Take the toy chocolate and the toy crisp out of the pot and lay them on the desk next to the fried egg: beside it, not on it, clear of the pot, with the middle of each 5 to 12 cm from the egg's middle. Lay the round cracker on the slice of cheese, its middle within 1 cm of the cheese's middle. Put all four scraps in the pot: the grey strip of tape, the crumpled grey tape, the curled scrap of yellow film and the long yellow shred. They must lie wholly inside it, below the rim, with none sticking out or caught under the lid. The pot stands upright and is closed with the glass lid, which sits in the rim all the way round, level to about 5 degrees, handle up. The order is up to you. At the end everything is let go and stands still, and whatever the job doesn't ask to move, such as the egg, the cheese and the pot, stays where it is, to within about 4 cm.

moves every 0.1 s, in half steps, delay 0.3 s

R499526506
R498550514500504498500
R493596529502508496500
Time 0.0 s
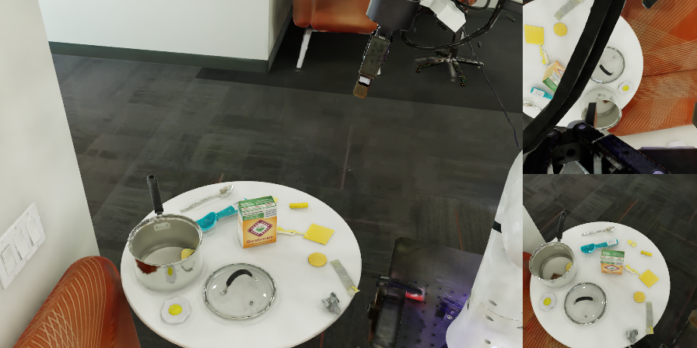C537 R545609453475597493474486404088e657562387

R493632543503512496500
R492660553503516492494
R495674555503520490494
R495680557503522488493
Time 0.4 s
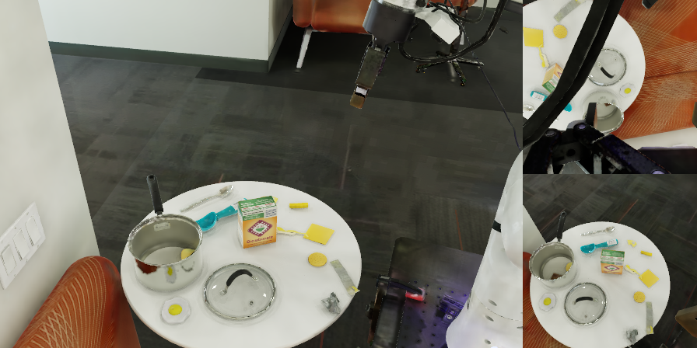C537 R544617455476597493472486405088e656561387

R493680557505524487500
R493680559504526485495
R493680559502528484500
R493680561502528484500
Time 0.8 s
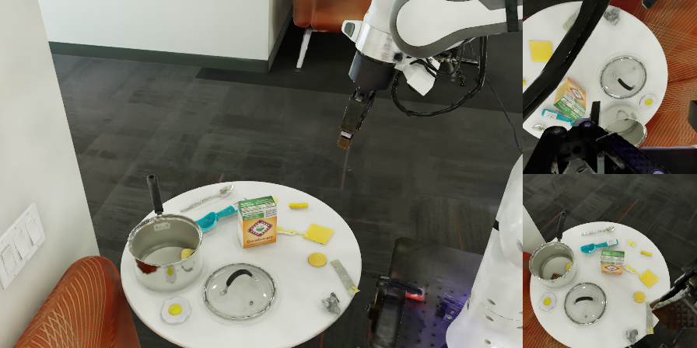C537 R543642462479598496463488408081e648555391

R494682565502528482500
R492684563502528482495
R485686562500528482495
R484688566500526482494
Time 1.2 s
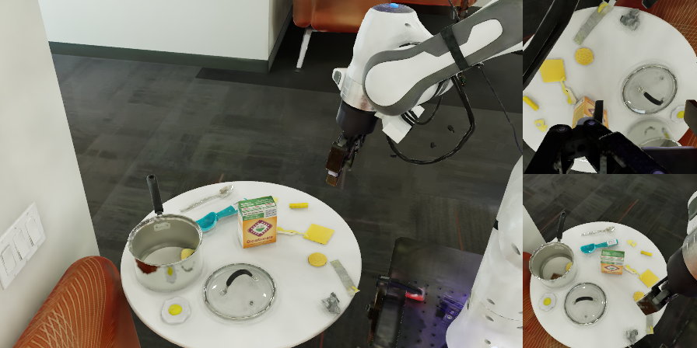C537 R542668469484599499451491413077e629547400

R483688575502522482500
R486688580504518481500
R483688579504514481500
R484676568502512484500
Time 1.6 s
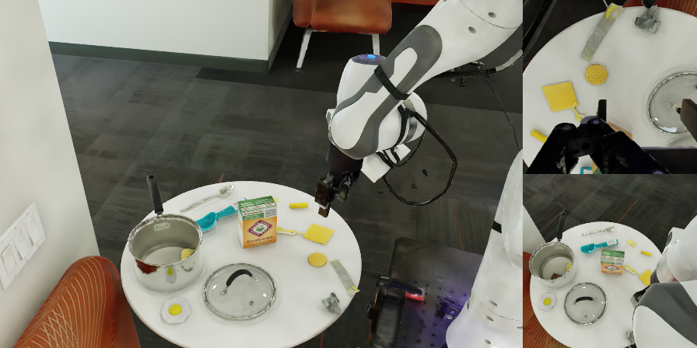C537 R541694474489599499438492422070e600546415

R483662562501510488500
R484634554499506494495
R482612549500504498495
R482582536
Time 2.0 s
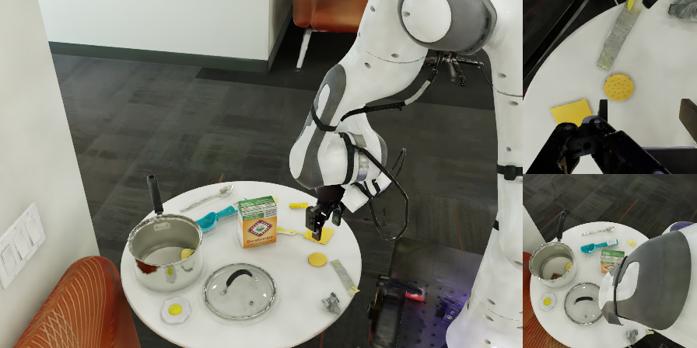C537 R540719483498600500431499428069e569558428

R483560526
R484536516
R485518512
R487506510
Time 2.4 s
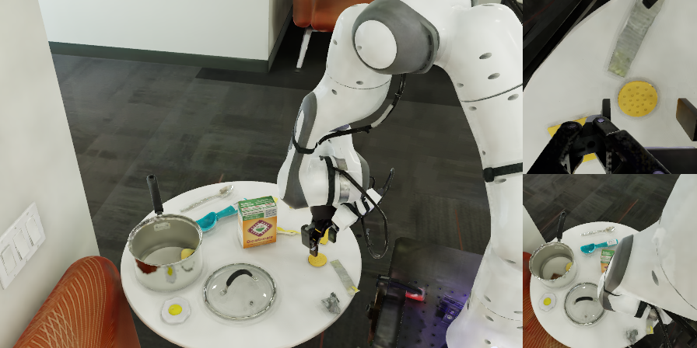C537 R540735487502600499429501429064e559571439

R489500509
R489498509
R493498507
R497500504
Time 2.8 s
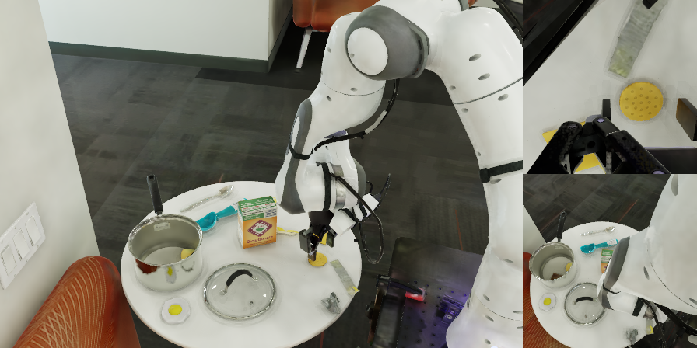C537 R539739488502600499429501430064e557575442

hold
hold
hold
hold
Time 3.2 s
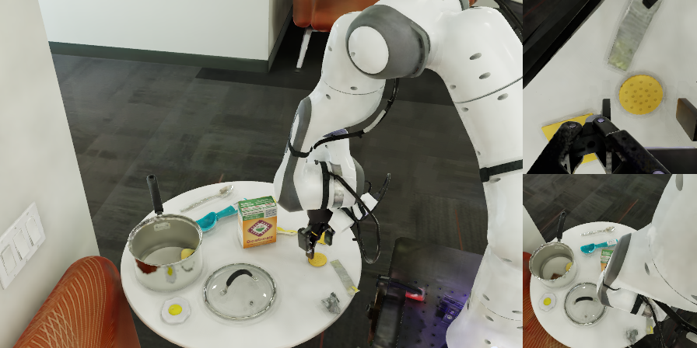C537 R538738489500600500429500429064e558575442

R498506500500504500500
R496512500500508500500
R496512500500508500500
R494516501500512500500
R494518503500514500500
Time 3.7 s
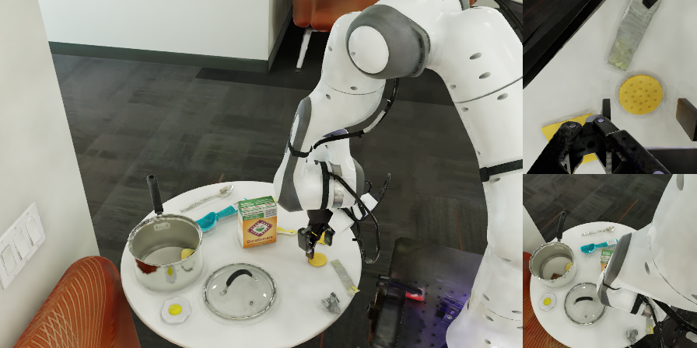C537 R538739489500600500429500430064e558575442

R494516503500514500500
R494518503500514500500
R494518503500512500500
R494516503500510500500
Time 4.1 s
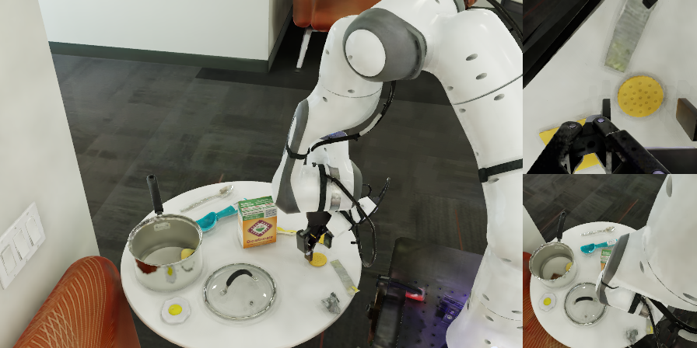C537 R537740489500600500426500432064e557577443

R496518502500508500500
R496518502500506500500
R498518500
R498518500
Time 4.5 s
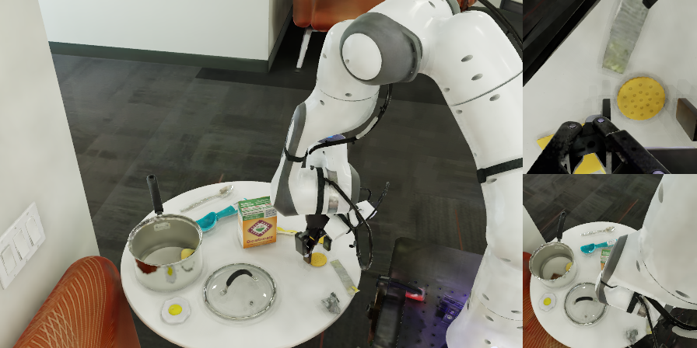C537 R537743489500600500424500435064e556579444

R498516502
R498516502
R498514502
R498514502
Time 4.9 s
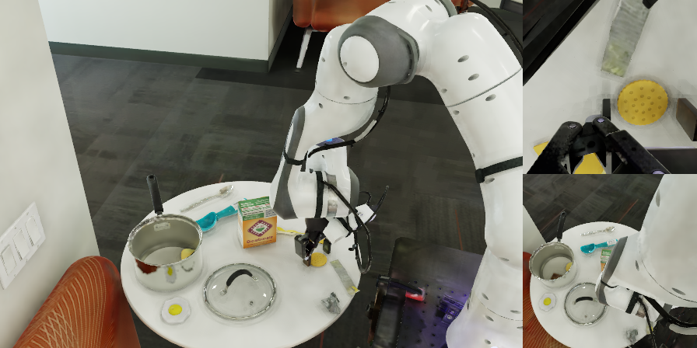C537 R537745489500600500424499435064e555581446

R498516502
R500500500500500500500
hold
hold
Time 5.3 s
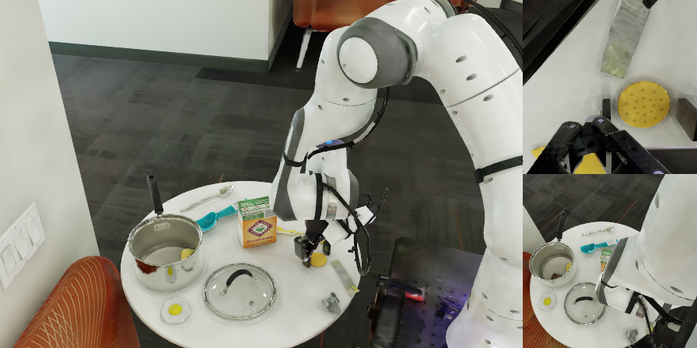C537 R537746489499600500423499436065e555582447

hold
R500498500
hold
R500498500500500500460
R500498500500500500460
R500500500
R500500500500500500510
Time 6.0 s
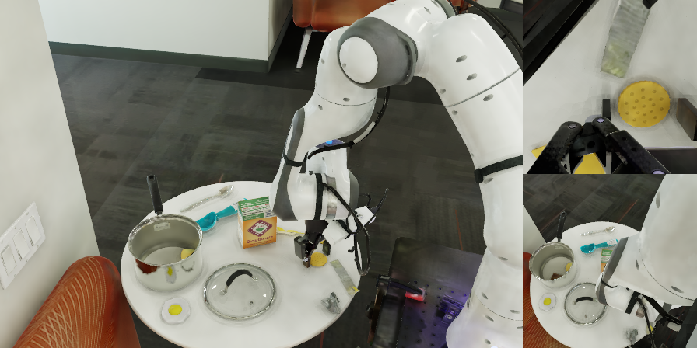C537 R537746490499600500423499436063e555582447

R504496500500500500516
R504496500500500500516
R502496500500500500508
R502496498500500500460
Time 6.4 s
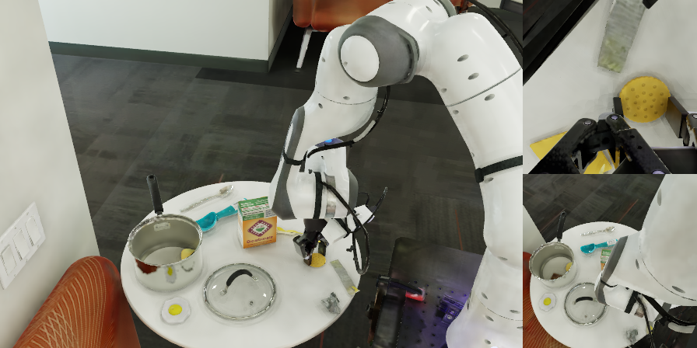C537 R536745490498600500423499436049e556581447

R502496498500500500460
R502496498500500500460
R502496498500500500460
R502496498500500500460
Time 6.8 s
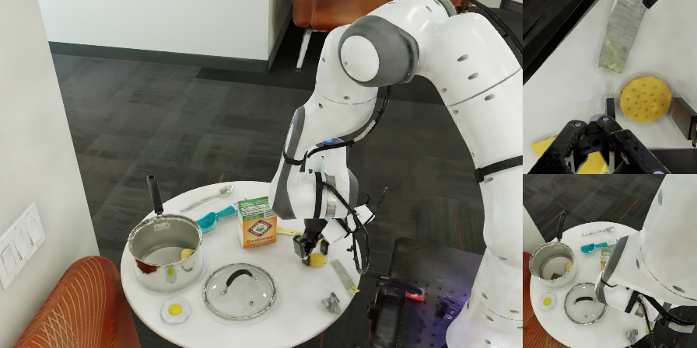C537 R536745490499600500423499436053e556581447

R502496498500500500460
R502496498500500500460
R502496498
R502496498
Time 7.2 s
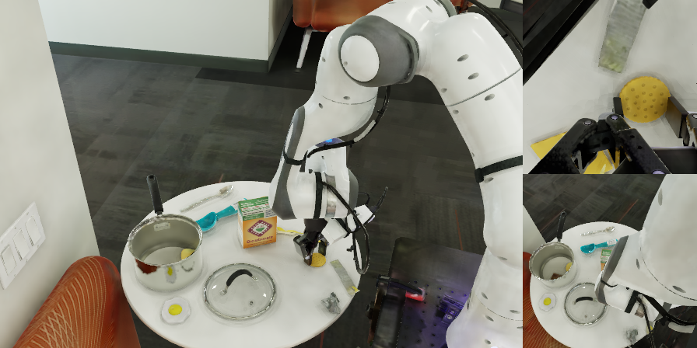C537 R536745490498600500423499436045e556581447

R502496498
R502496498
R502496498
R502496498
R502496498
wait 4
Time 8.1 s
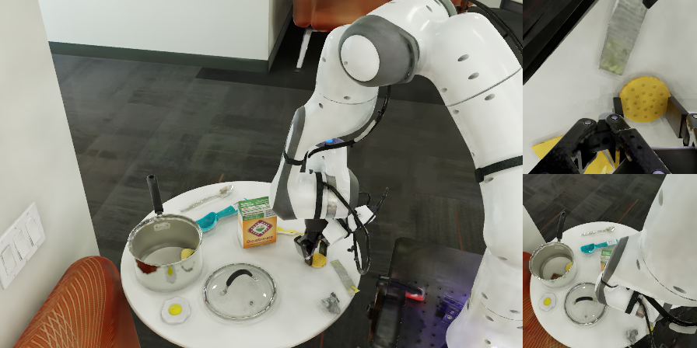C537 R536745490499600500423499436045e556581447

hold
R500480502
R501458506
R503446528500476498490
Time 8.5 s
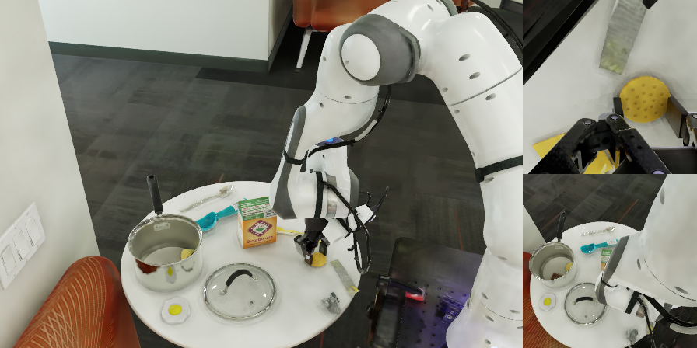C537 R536745490499600501423499436045e556580446

R508440549498452498490
R512452563496430498490
R515468573496418497490
R516486583496414497490
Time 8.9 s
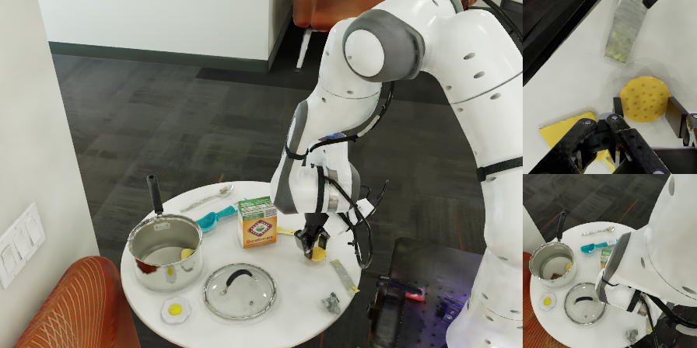C537 R536740492498600502427500431045e558578445

R515498591496414497490
R512518579496438497490
R506536568496460497490
R499552540496478497490
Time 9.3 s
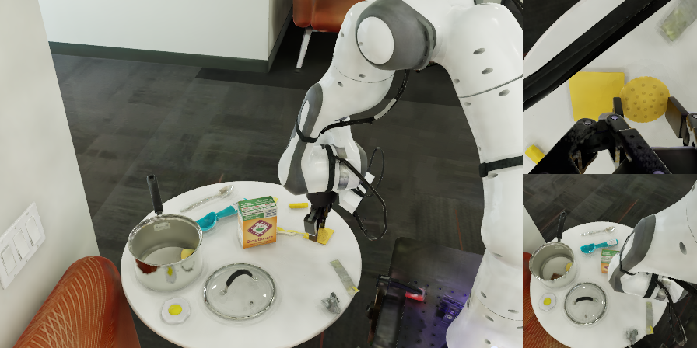C537 R538734503498600502460501408045e563574447

R492562521494488497490
R491554509494492497490
R491542509496496498490
R493530511
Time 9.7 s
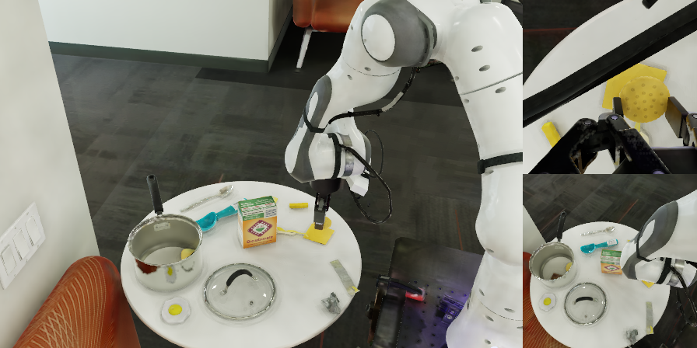C537 R540735512498600502480501402045e566576452

R495522511
R497520510
R497520510
R497520508
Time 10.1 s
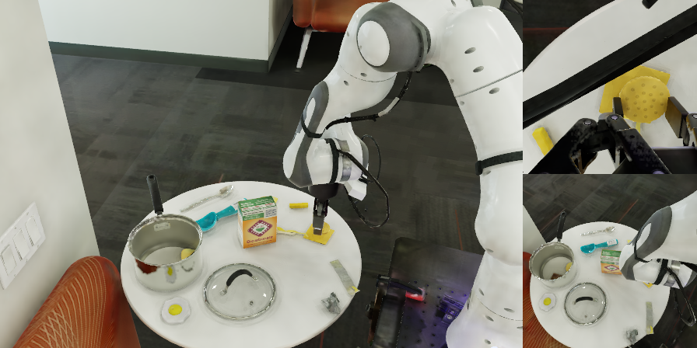C537 R539738511498600500482500402045e565579454

R499516506
R498510502
R498504500
hold
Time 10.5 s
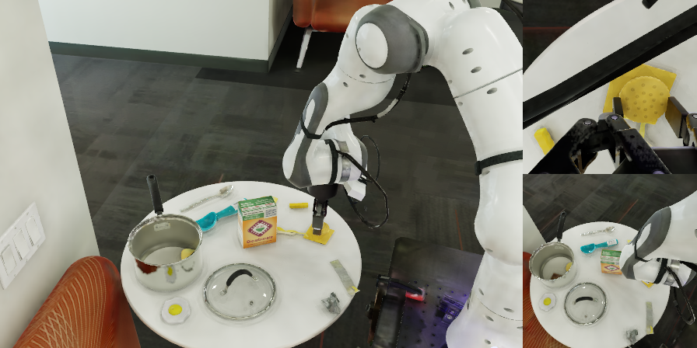C537 R539740512498600500482500402045e565581455

R500496498
R502494498
R502496496
R502496496
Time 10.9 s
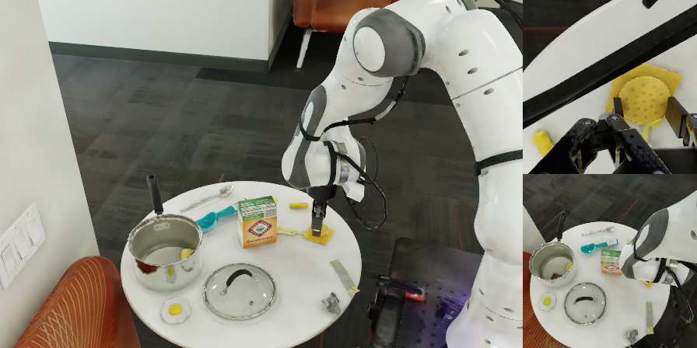C537 R539741513498600500483499402045e564582456

R502496496
R502496498
R502496498
R502496496
R502496498
R502496498
R502496496
R502496496
R502496496
R502496498
R500496498
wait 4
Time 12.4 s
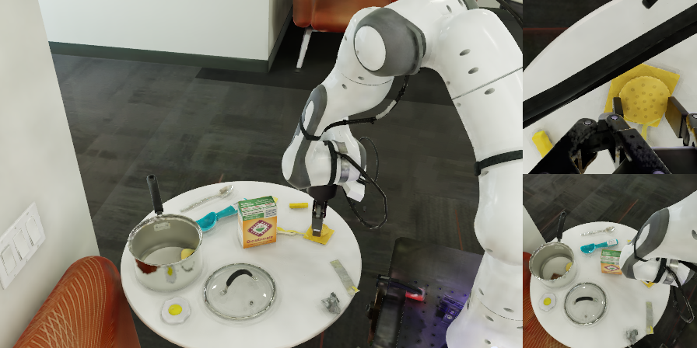C537 R539741513498600499482499402045e565582455

R498510500
R498520498
R498520498
R498518500
R498518504500500500514
R499516506500500500514
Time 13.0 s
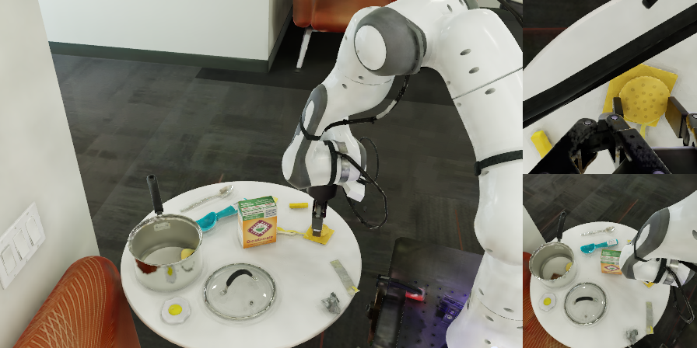C537 R539741512498600499482499402045e565581455

R499516506500500500514
R499516506500500500508
R499516506
R497514508
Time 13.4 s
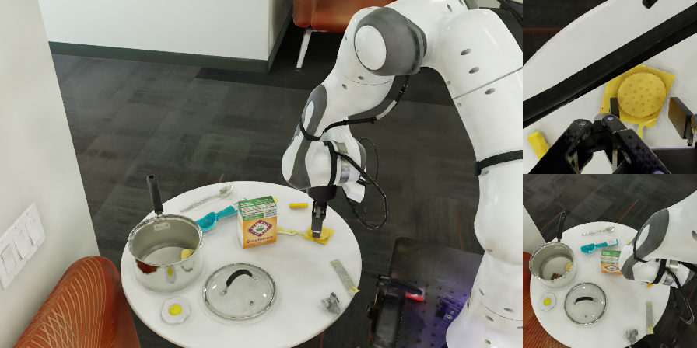C537 R539741511498600499482499402055e565582455

R495510511
R495506509
R497502506
hold
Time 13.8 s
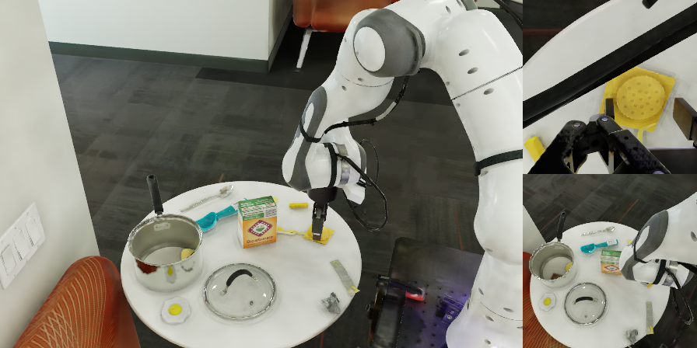C537 R539743511499600498482498402059e564583456

hold
hold
hold
hold
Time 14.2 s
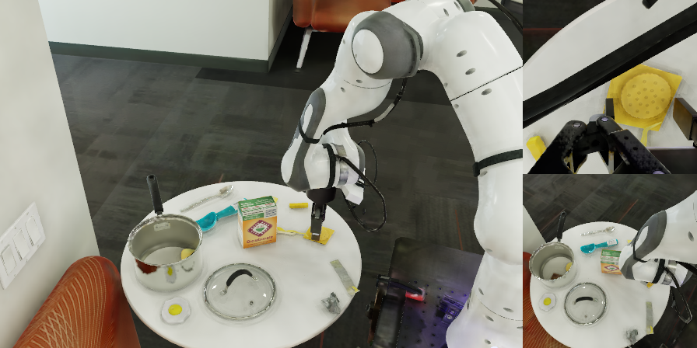C537 R538743512499600499482498402059e564583456

hold
R502474500
R502448500
R502400500
R503356496
R498322480498498496500
R486304465497496494500
R457318447495490491500
R433342432494484487500
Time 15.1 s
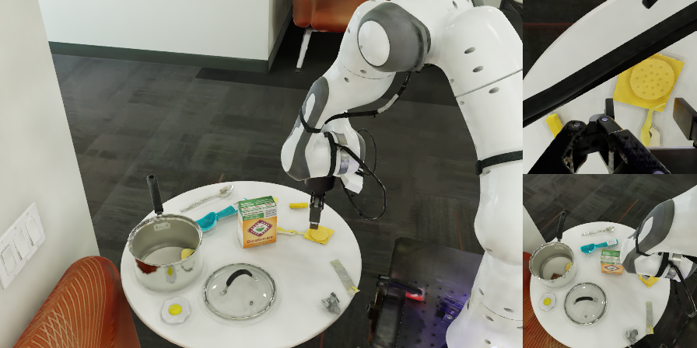C537 R537733516498600501484500401059e566577452

R404388421496476482500
R381428420497472478500
R364470424499466474500
R355498435503462471500
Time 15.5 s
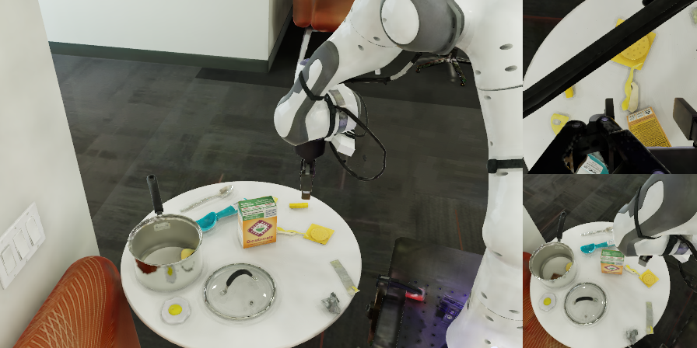C537 R528708513501600500492501400059e569564440

R350516444504458469500
R345530450506458467500
R341536455508456469500
R338536457510456469500
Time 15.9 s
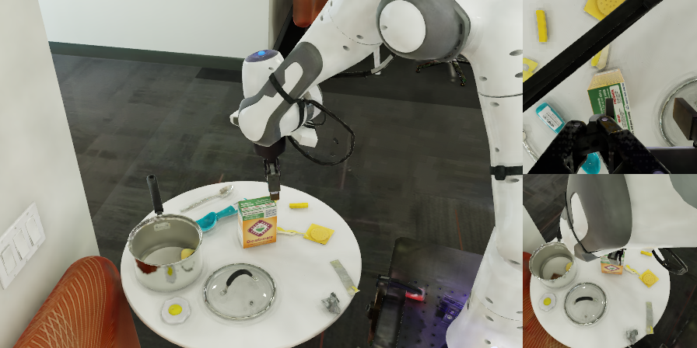C537 R507701500511599502512501401059e564563431

R336534460512458470500
R336532460515462472500
R344532463513468476500
R353532466514472480500
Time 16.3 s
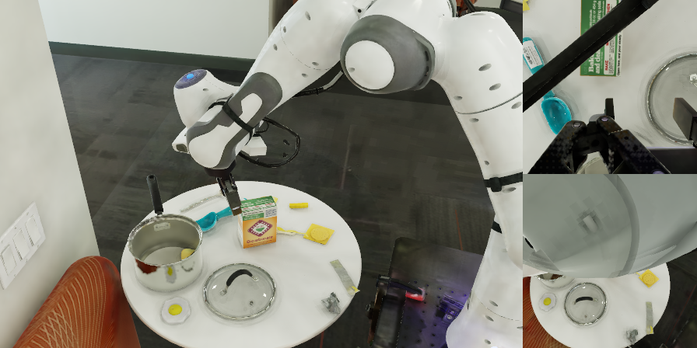C537 R483705491522597510537501407059e550574428

R370532474512478484500
R382532478510482487500
R412538489507488489500
R433542494505494491500
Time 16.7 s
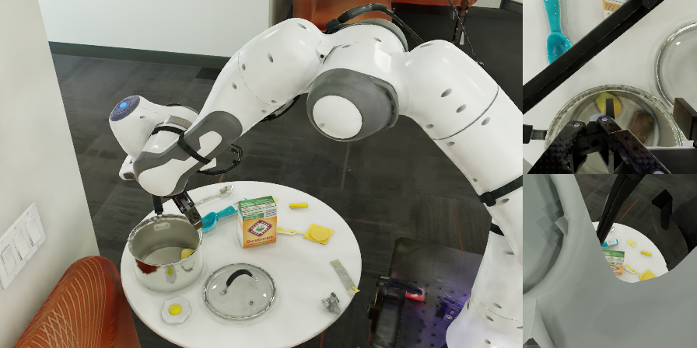C537 R461709483529594520553502415059e538589424

R462542503503496494500
R481538506502496496500
R491524505
R494508503
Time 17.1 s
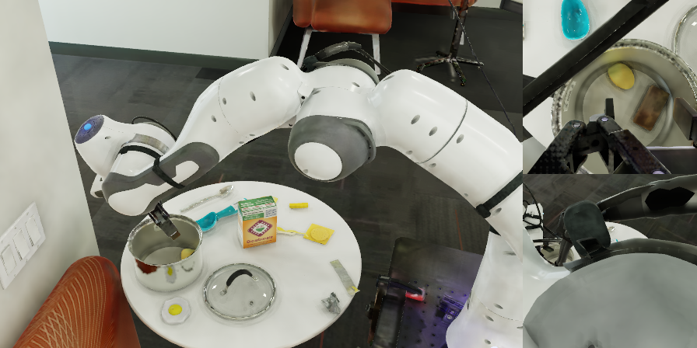C537 R449714480531592525557503418059e531604423

R494498499
R493494495
R495494493
R497498492
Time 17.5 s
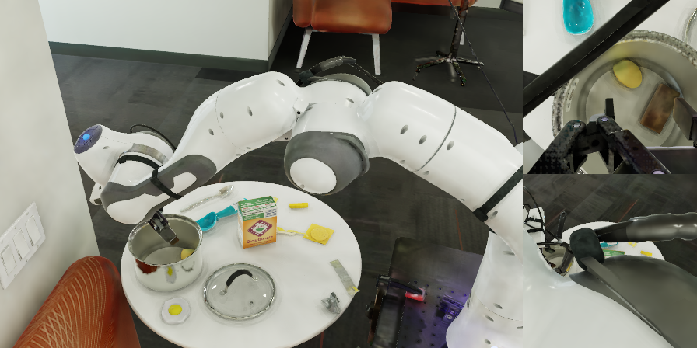C537 R448719482531592525557503418059e530610424

R499500492
R499502494
R500502496
hold
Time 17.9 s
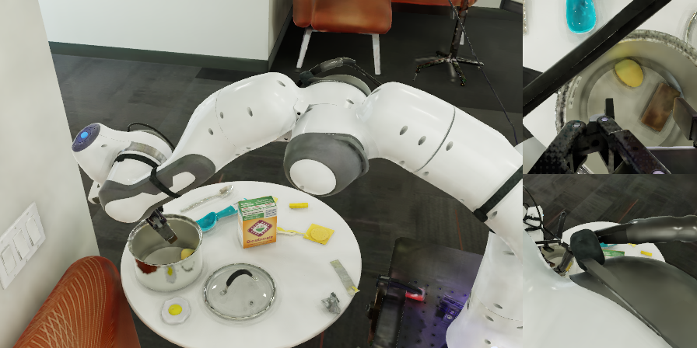C537 R448718482531591526558503419059e530611424

hold
hold
hold
hold
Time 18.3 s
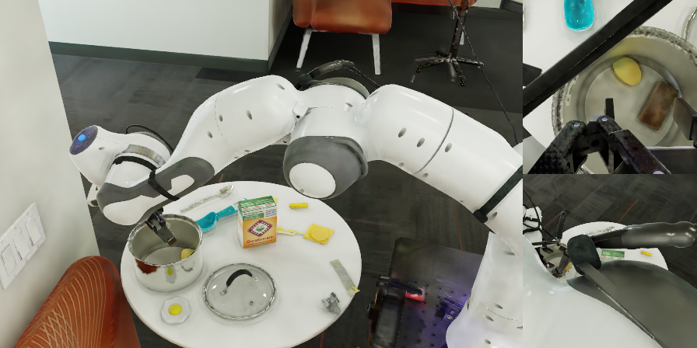C537 R447718481532591526559502419059e530612424

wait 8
R511524509498500502496
R520548518497500504500
R527572527495500509495
R530590533493500511500
R527588527495500511500
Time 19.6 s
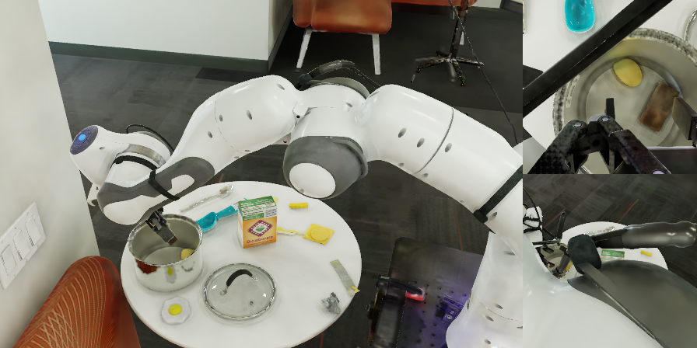C537 R448719482532591526559502419057e530612424

R522580517495500509500
R511560505495500507500
R502544498497498506500
R493528493497498506500
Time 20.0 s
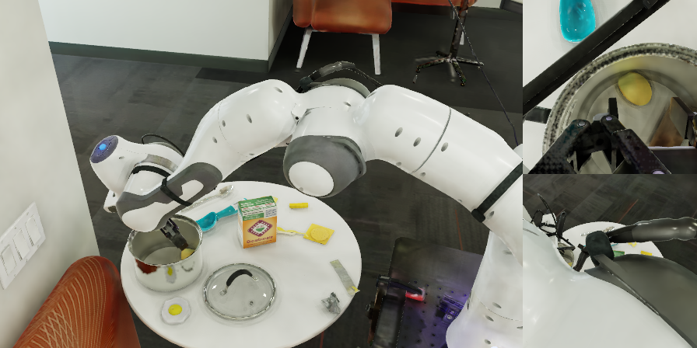C537 R453730487530592525558503419053e531614427

R491516493497500506500
R491510493497500506500
R489508493497500506500
R489508493497500506500
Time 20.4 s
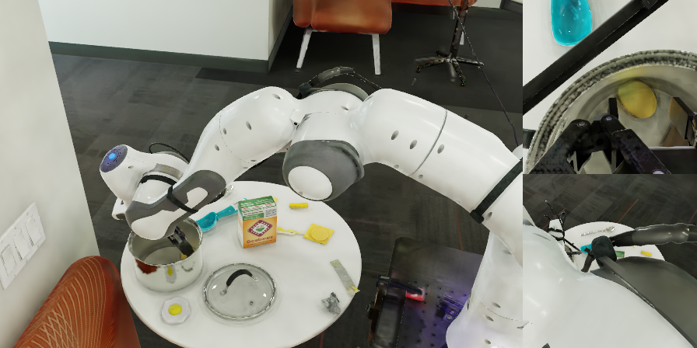C537 R455736489530592524558502419053e531616428

R489508493497500506500
R493508493497500506500
R497508494
R502506496
R503502496
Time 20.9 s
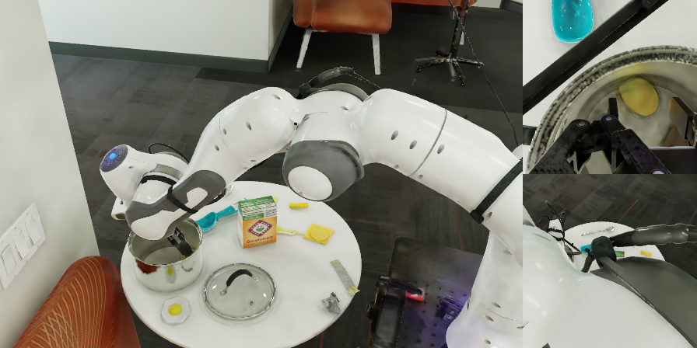C537 R454736488529593524558503419053e531616428

hold
R502496498
R502496498
R502494498
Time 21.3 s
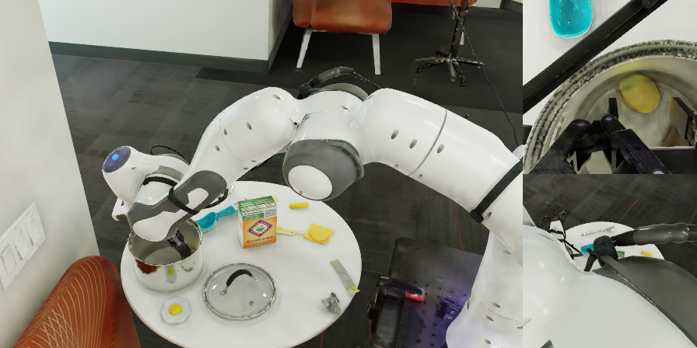C537 R454737488527593523558503419053e531616428

R502494500
R502494500
R502496500
hold
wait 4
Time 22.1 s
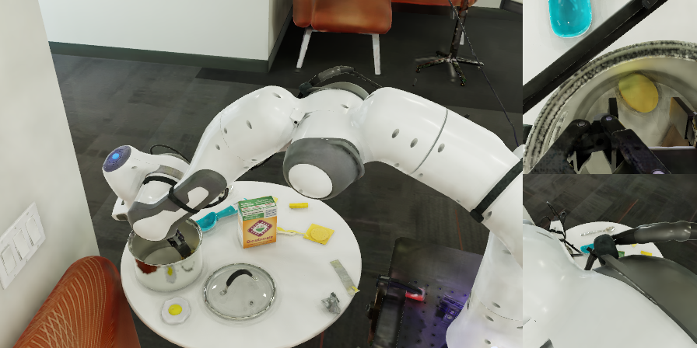C537 R454737488527593523558503419053e531616428

hold
R500508502
R503516506498502500500
R505524505
R507530507
R507530507
R503532508
R499526506
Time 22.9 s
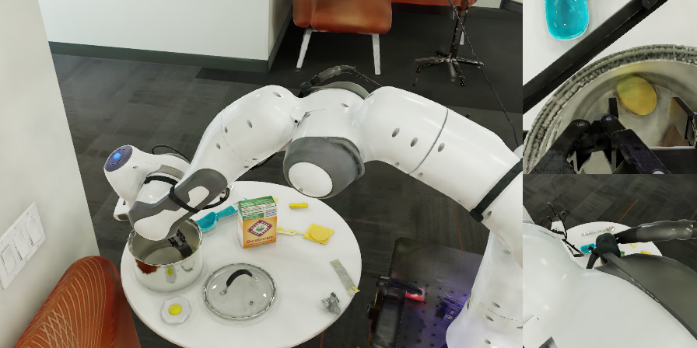C537 R455738488528594522558502418053e531616429

R495522505
R493518505
R493516505
R493516505
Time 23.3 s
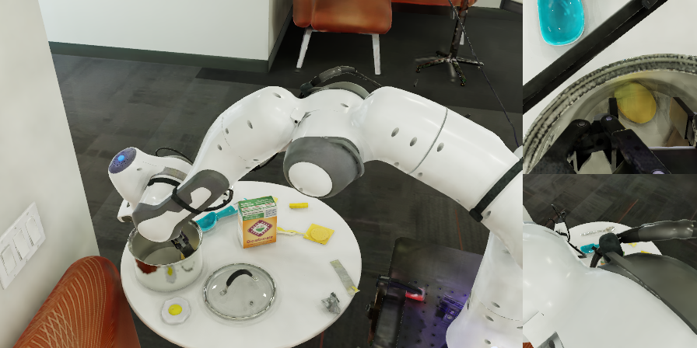C537 R457740488528594521557502418053e531616429

R493516505
R493514505
R493510505
R493506505
R493502505
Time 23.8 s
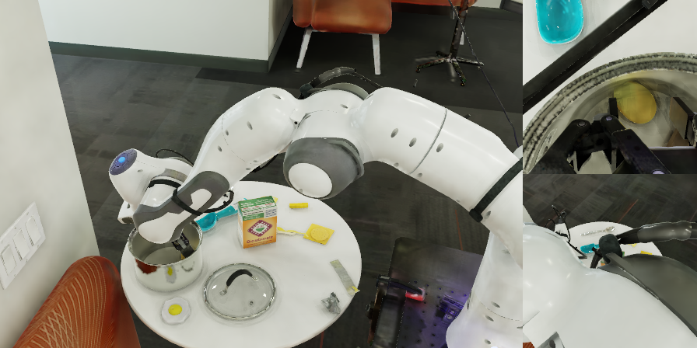C537 R457741488528594521557502418053e531617429

R497500504
hold
hold
hold
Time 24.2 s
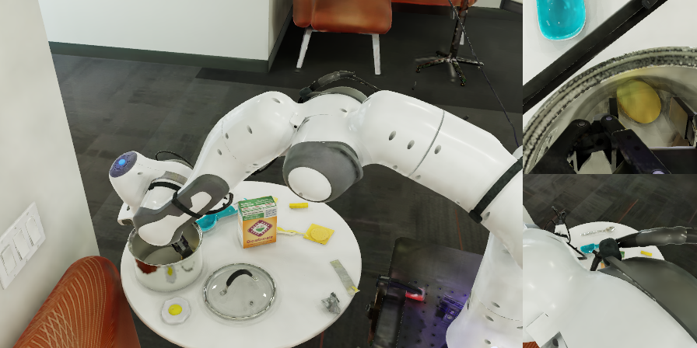C537 R456742488527594522558502418053e531619430

R504498500
R504498500
R504498500
R504498500
R504498500
R504498500
R504498500
R504498500
R504498500
R502498498
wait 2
R500502498
R500506498
